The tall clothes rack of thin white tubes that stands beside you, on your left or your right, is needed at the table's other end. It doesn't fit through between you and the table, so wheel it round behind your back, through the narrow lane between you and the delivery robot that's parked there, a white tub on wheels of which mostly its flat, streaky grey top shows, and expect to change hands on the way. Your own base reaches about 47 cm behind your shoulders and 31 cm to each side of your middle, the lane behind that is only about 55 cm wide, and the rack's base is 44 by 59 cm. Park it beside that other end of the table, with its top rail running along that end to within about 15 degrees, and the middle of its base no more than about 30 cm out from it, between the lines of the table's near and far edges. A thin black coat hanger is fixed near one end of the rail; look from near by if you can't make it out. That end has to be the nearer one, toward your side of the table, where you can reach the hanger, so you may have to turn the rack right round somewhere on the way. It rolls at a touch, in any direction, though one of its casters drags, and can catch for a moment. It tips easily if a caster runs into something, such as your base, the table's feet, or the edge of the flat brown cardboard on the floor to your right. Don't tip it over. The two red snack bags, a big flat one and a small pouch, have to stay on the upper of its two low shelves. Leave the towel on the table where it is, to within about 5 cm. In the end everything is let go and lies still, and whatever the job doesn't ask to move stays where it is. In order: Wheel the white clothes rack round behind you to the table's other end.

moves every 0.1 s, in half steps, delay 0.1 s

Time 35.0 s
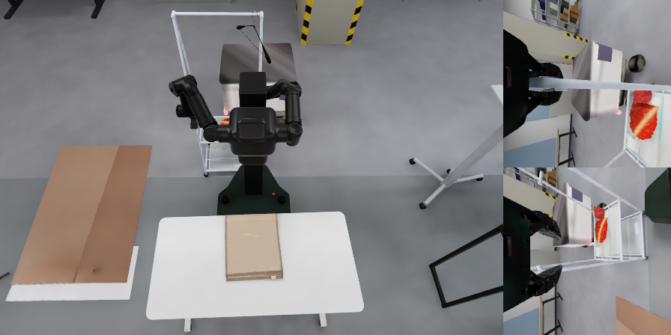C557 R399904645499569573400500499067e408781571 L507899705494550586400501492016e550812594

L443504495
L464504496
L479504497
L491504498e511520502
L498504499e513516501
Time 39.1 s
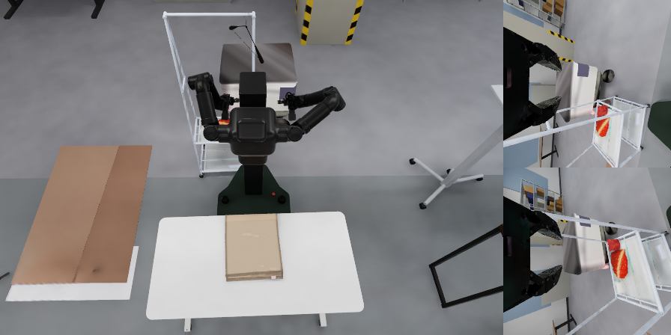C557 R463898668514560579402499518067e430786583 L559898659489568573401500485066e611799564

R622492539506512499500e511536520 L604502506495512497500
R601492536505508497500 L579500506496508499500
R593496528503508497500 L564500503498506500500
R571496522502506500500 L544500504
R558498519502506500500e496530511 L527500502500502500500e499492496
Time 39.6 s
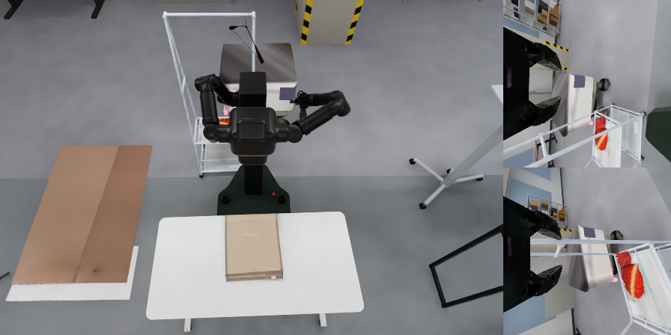C557 R489896676521557580403499526067e437792588 L580899660495571571400501492066e617799556

R536498514e476532510 L511498502e496490501
R519500510 L505496503
R511500504
R504502501
R500504498e492506502
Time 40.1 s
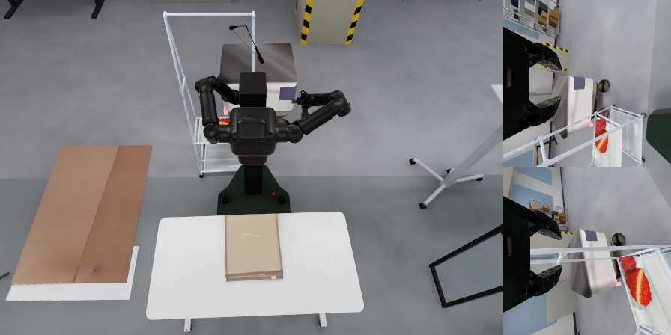C557 R496895679523556580404499528067e436797589 L582899660496571571400501493066e617798555

Re492506502
hold
hold
hold
R501502504500496500500
R504500507502494500500
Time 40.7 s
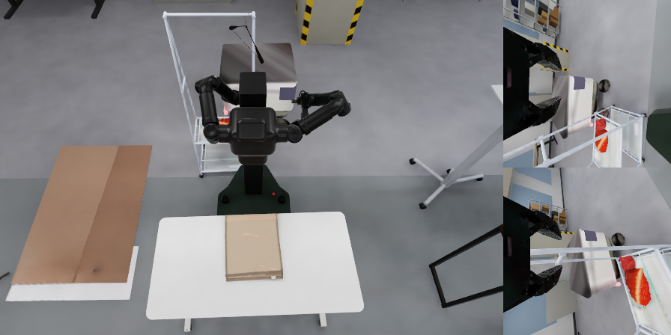C557 R496896679522556580404499527067e436798590 L582899660495570571400501493066e617798555

R511502520504486499500e500536510
R513506530504478499500e508552515
R517510545503468497495
R518510558505464497495
R517510564508472498494e550574513
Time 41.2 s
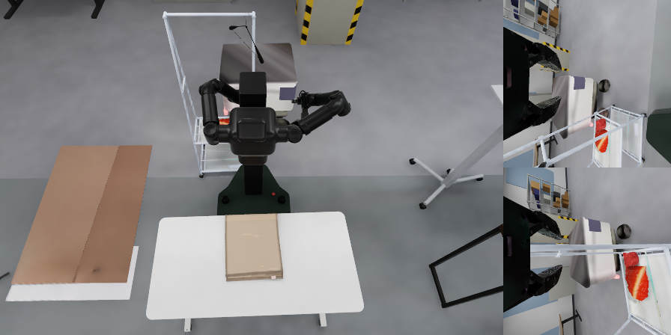C557 R496897687505554584400498507065e440807592 L582899660495570571400501493066e617798555

R504514569506476499500e537578508
R493516559501482498495
R496510546502488500500
R495506530502492500500
R498508517
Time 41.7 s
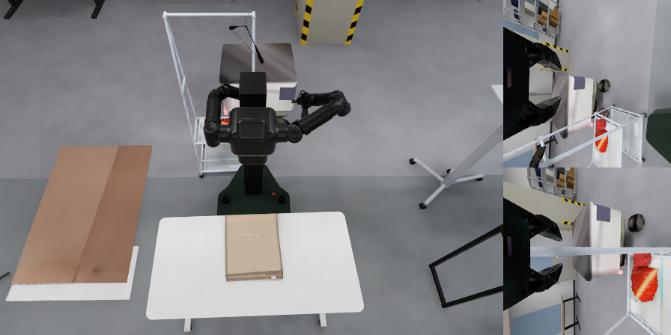C557 R496899702491550586400499491059e449822594 L582899660495570571400501493066e617798555

R502504508500498500460
R500500502500498500460
R502502500500500500460
R502500500500500500467
R500500500500500500478
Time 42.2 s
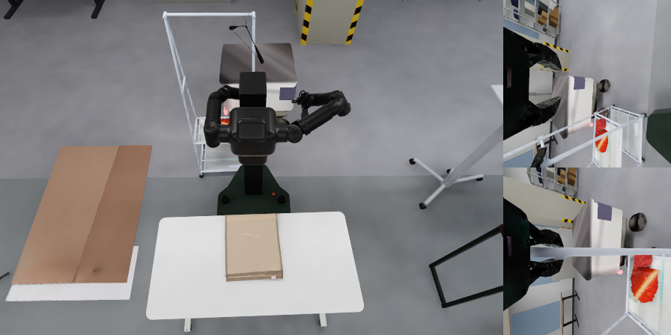C557 R496900703490550586401499488020e450825594 L582899660495570571400501493066e617798555

R502500500500502500484
R502500500500502500484
R502500500500502500484
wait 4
R496500501
R492500500500498500490
R480500501500494500490
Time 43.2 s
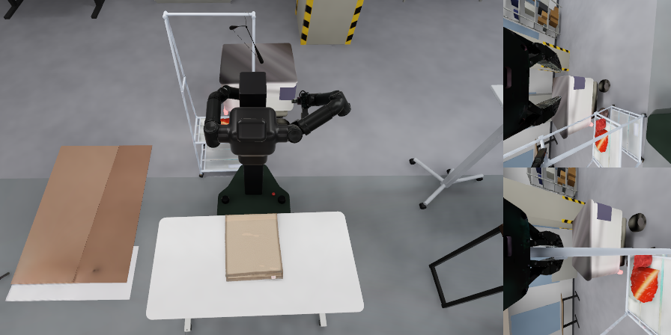C557 R496900703490550586401499489017e449825594 L582899660495570571400501493066e617798555

R471500501500492500490e477516499
R453500501500488500490e467518500
R439500502500484498490
R424500501500480500490
R419500498500478500490
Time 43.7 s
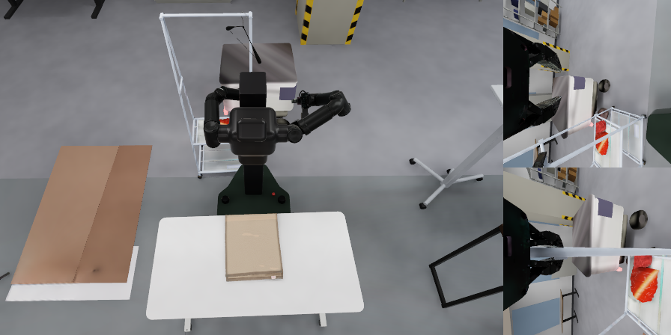C557 R490900703486550585401499484017e444827594 L582899660495570571400501493066e617798555

R415500497500478500490
R411500496500478500490e456510496
R408500495500478500490e456512496
R408500495500478500490
R412500492500478500490
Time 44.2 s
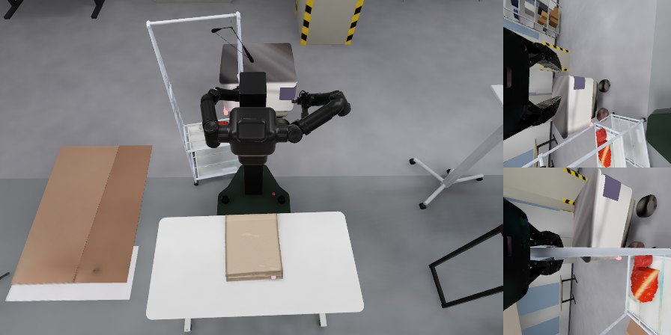C557 R471900702473550582405499469017e435828593 L582899660495570571400501493066e617798555

R414500491500478500490
R412500492500478500490
R410500492500478500490
R407500491500478500490
R407500489500476500490
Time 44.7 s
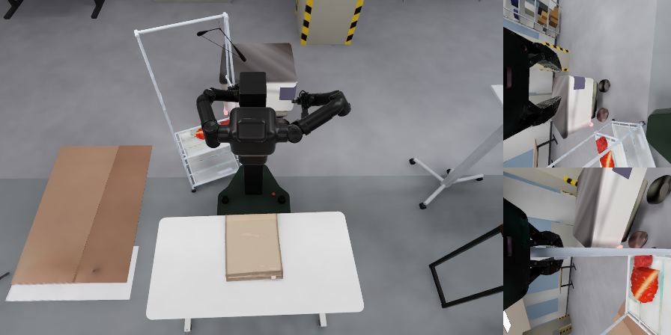C557 R453899700461550577411500455017e428828592 L582899660495570571400501493066e617798555

R407500489498476500490
R409500488498476500490
R409500487500476500490
R408500485500476500490
R408500483500476500490
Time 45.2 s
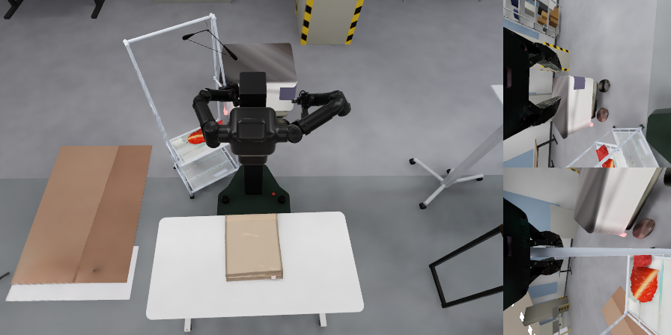C557 R433899698449550569420500440017e422828591 L582899660495570571400501493066e617798555

R409500480500476500490
R411500478500478502490
R410500476500478502490
R410500476500476500490
R412500473500476500490
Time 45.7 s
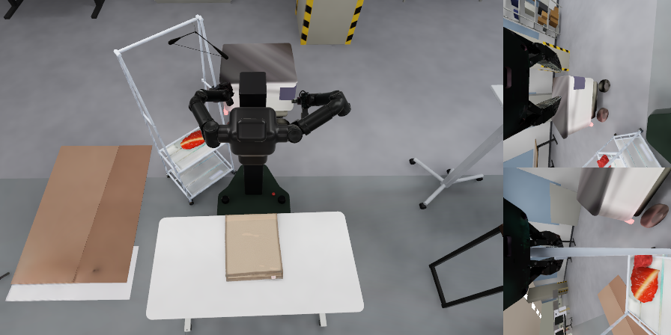C557 R414899694438550560430500428017e416828588 L582899660495570571400501493066e617798555

R415500471500478500490
R419500470500478500490
R430500473500482500490
R441500477500484500490e491488496
R450500481500486500490e496488499
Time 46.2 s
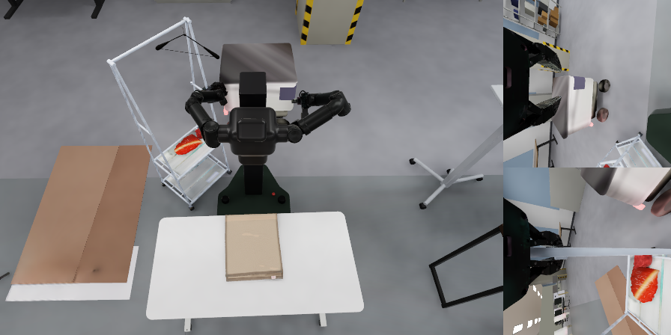C557 R397899688430550551442501419017e411828586 L582899660495570571400501493066e617798555

R461500482499490502490
R472500486498492500490
R476500487498494500490
R483500490
R488500493
